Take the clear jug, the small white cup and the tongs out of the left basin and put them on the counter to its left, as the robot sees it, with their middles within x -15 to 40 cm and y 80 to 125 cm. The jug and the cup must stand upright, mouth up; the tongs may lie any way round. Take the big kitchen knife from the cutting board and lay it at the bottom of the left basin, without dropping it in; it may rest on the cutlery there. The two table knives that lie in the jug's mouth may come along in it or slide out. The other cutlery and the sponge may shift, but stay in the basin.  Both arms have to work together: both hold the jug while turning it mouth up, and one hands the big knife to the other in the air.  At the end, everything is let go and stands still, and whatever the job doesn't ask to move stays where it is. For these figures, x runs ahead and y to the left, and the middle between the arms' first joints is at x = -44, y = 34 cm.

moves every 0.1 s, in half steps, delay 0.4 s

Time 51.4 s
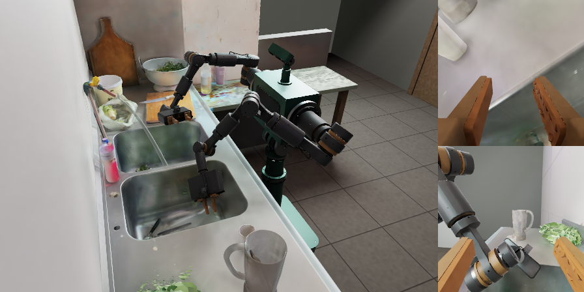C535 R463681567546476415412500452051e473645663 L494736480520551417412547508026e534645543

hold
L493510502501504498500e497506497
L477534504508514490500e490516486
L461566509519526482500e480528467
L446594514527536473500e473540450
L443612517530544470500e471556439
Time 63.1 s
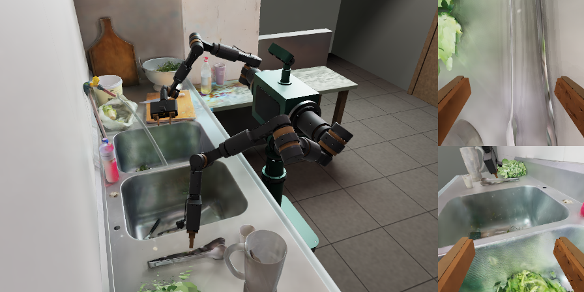C535 R433708606513522403401508489051e473633678 L477729436492585448492551585055e552634470

R511524785529564491500e526466580
R537520767525562490500e528470576
R562516740519560488500e532474571
R576514700515554488500e528480563
R582516666510546489500e526484556
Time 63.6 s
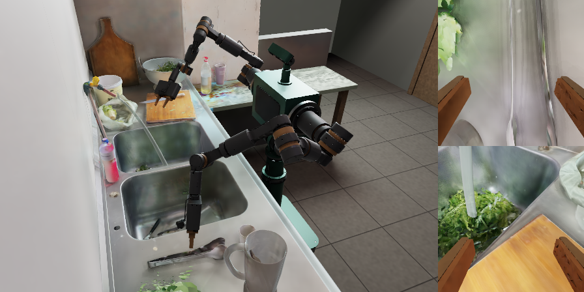C535 R415722688459561432415503553051e479620700 L477729436492585448492551585055e552634470

R574514625506536489500e522490546
R559510585505526493500e516492533
R534506546501516496500e510496519
R514502516501506498500e504498506
hold
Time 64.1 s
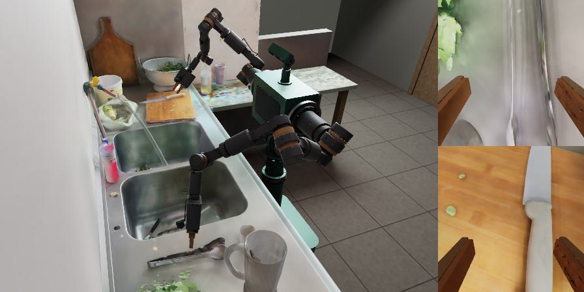C535 R432726744441574468451499587051e486615717 L477729436492585448492551585055e552634470

hold
hold
hold
R495510496
R492522493500502500500
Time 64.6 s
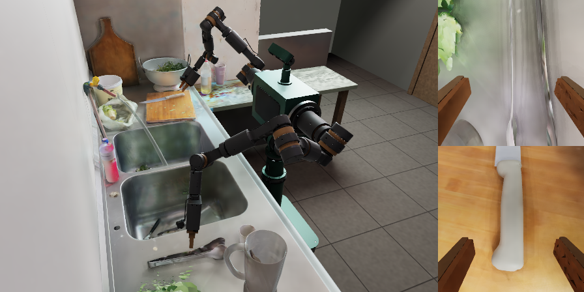C535 R439728752440576475461500592051e488614721 L477729436492585448492551585055e552634470

R491524490
R491524490500504500500
R490520492
R492516493
R491516495
R489516494
R489516494
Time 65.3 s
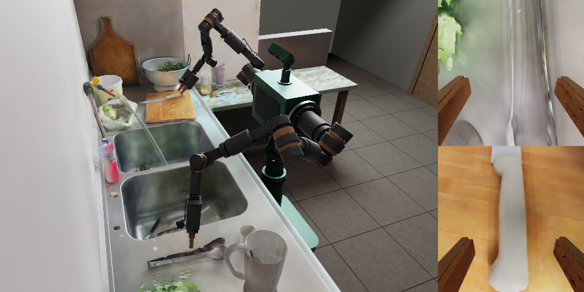C535 R437732751439576477463499593051e485616721 L477729436492585448492551585055e552634470

R489514496
R492508497500498500460
R498502499500498500460e491508495
R500500500500500500460e494506494
R502502501500502500468
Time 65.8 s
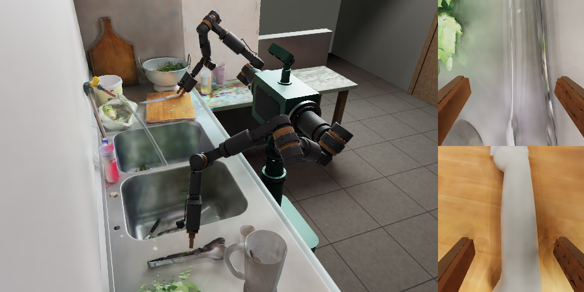C535 R435736749440576477463499593051e483619722 L477729436492585448492551585055e552634470

R500502500498500499468
R500500500498500499468
R501488496
R503478491
R503474491
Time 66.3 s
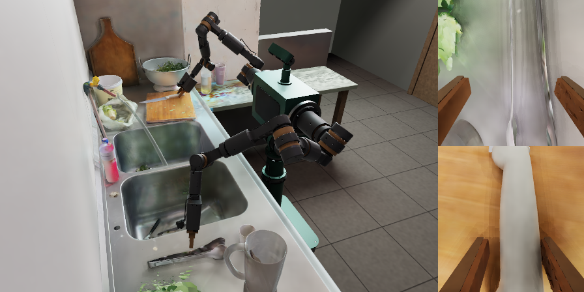C535 R434738750440576477463499593032e481620721 L477729436492585448492551585055e552634470

R502484494
R500484494
R503478491
R504474489
R500482494
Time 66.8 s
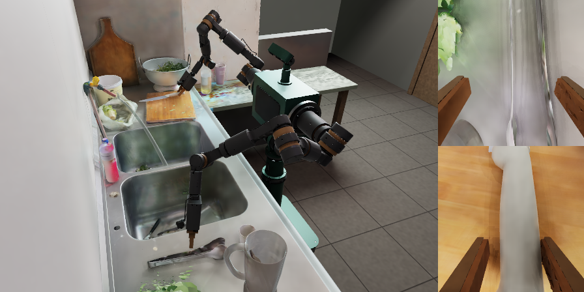C535 R434734748440577477463499593032e484617719 L477729436492585448492551585055e552634470

R500484494
R503478491
R503474491
R502482494
R501494498
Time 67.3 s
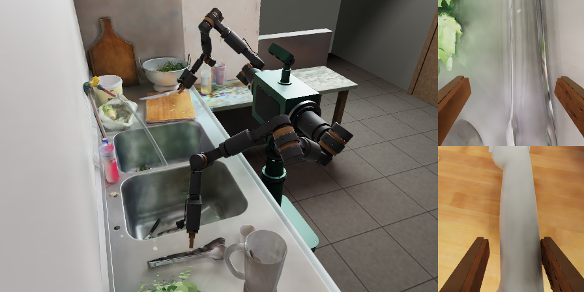C535 R435729746440577477463499593032e487614715 L477729436492585448492551585055e552634470

hold
hold
hold
R496498488e504496495
R487488453494498500490e519482488
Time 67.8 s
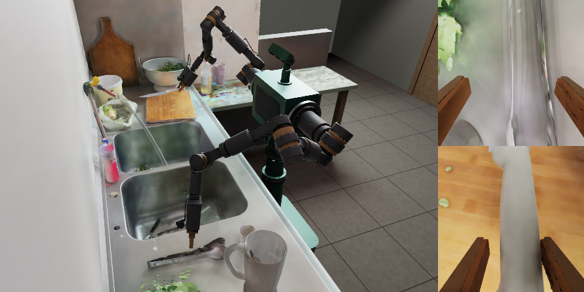C535 R436725744440577477463499593032e490610712 L477729436492585448492551585055e552634470

R479472405487496502490e541466481
R478456368484494503490e563452474
R483440336482490502490e582444468
R497424309482488502490e602440465
R517418306489486502490e617444466
R537412309492484504490e629450468
R558414317496484505490e634462470
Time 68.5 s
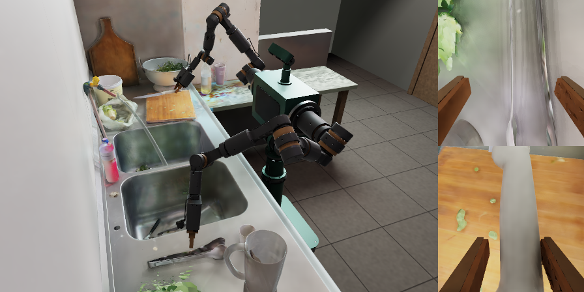C535 R432720727440574470462507592032e497604708 L477729436492585448492551585055e552634470

R572424337502484507490e636474471
R580436363507486509490e630484475
R577452392509490510490e618496481
R567466420509492510490e597502486
R551478446508496507490e572506490
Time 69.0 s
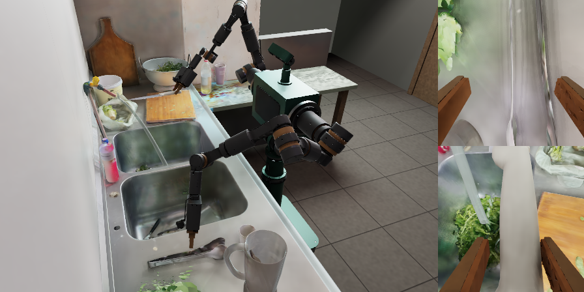C535 R440696672444569454450515585032e532590699 L477729436492585448492551585055e552634470

R531488469505498504490e543504494
R510496491e513502498
hold
hold
hold
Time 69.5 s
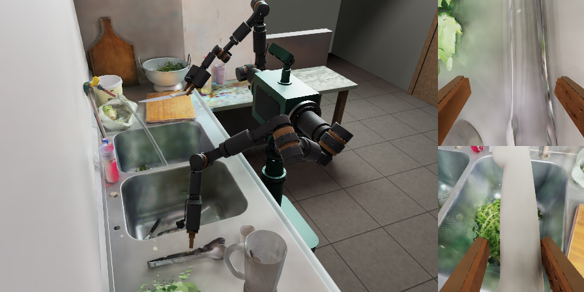C535 R458687649442569456443505582032e557589695 L477729436492585448492551585055e552634470

hold
R496504492502500501490e495500492
R487520472511498498490e476500466
R476540438524498498490e452504434
R473558399528496499490e435512410
R488576351526492499490e421526390
R512590315522490499490e417540383
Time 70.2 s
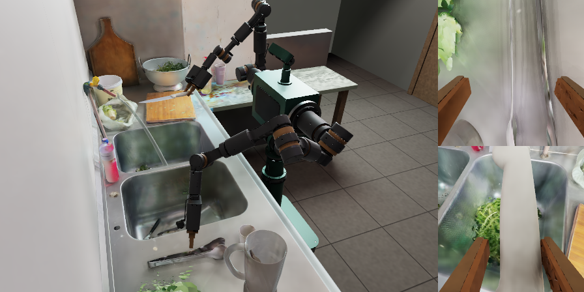C535 R458688647442570458443502582032e557590691 L477729436492585448492551585055e552634470

R549602277511488500490e411556381
R593608268496490492490e420568386
R627598255486490491490e432580388
R643574288478496485490e448578409
R645556334477500481490e462568429
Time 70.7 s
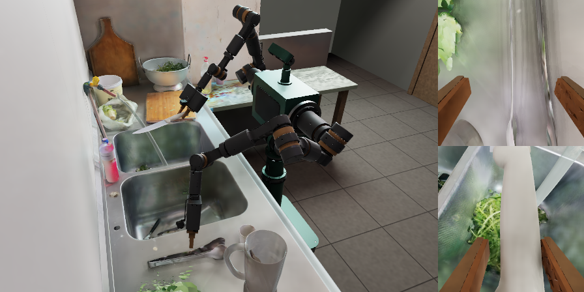C535 R455705610443577471440485578032e539596666 L477729436492585448492551585055e552634470

R616532380480502484490e474554448
R572516430487502489490e488534470
R528506476498502495490e495512490
R506502496
hold
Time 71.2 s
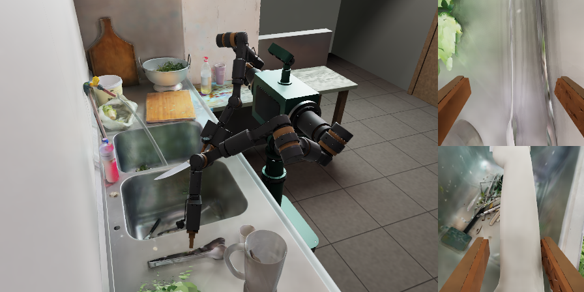C535 R488725557453577457436504577032e525613643 L477729436492585448492551585055e552634470

hold
hold
L495494513501498503500e497496508
L484484550505490508500e494486523
L472470596512482515500e486476544
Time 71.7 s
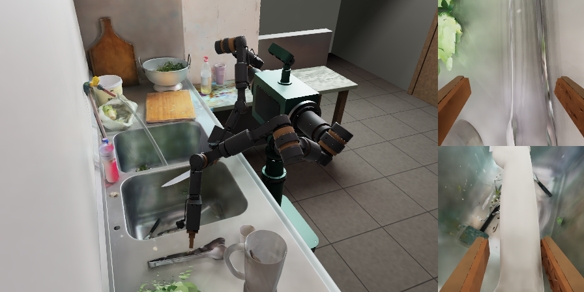C535 R494726551455577455438508578032e523617639 L477729436492585448492551585055e552634470

L466462641519478518500e483468564
L468458676525474520500e484462579
L478458702526470516500e484462590
L495460726528470510500e487464600
L514470733530470506500e493468602
L530478722527472501500e499474597
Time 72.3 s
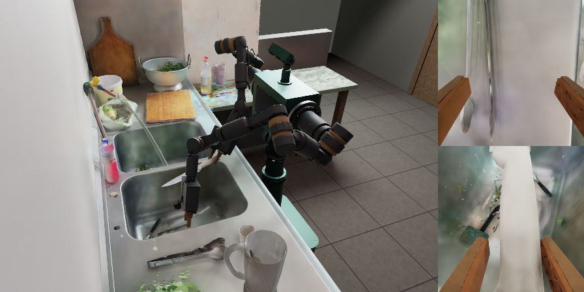C535 R494726551455577455438508578032e523617639 L472723461490590457473539588055e549629481

L543484703522476497500e501480592
L548492666517482493500e504486576
L545498627513486492500e504492559
L527500572508492496500e503496533
L512500526e502498513
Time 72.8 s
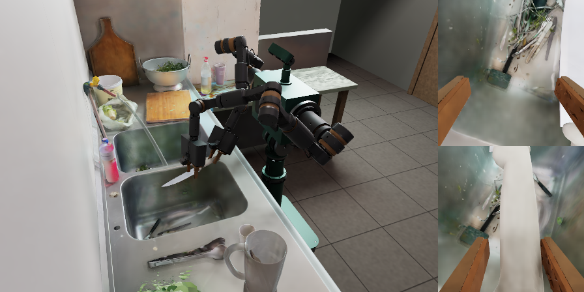C535 R494726551455577455438508578032e523617639 L475715520494598480445513582055e547621506

L503500503
hold
hold
hold
L498510499
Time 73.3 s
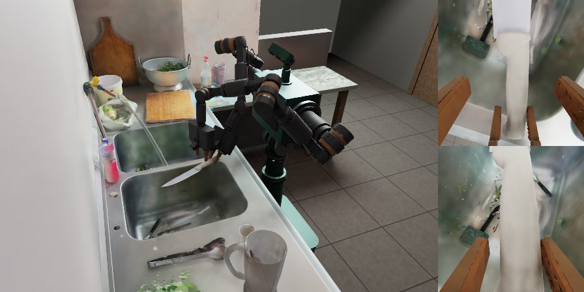C535 R494726551455577455438508578032e523617639 L483715543499599488438509578055e548619517

L494520498501498498500
L497524497e480524478
L497526497503500497500e480526472
L498524499
L499520497
L501518498
L501518498
